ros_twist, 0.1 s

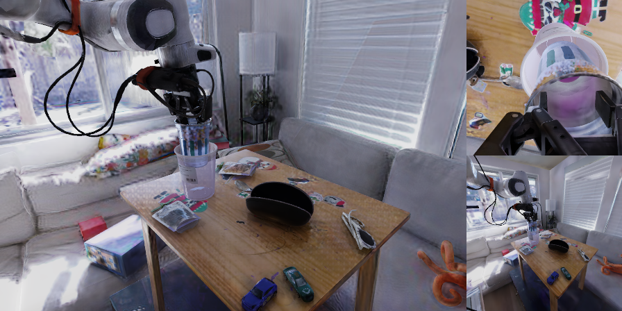R 559 132 194, 20 5 -98, -19 98 1, 56. Camera 125 -460 415, 64 66 -38, 71 -70 -2

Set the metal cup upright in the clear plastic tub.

twist: {linear: {x: 0.000, y: 0.003, z: -0.145}, angular: {x: 0.00, y: 0.00, z: 0.00}}
gripper: {position: 0.057}
